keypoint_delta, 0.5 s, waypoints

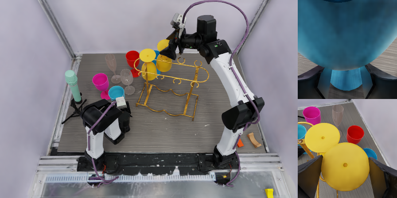R 60 579 604, -89 24 39, 37 -13 92, 75. L -188 925 492, -24 15 96, 97 1 24, 45. Camera 965, -2 87 50, 100 2 0

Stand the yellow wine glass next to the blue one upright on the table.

R509483513515488543481480463 L512471450505502501496501499
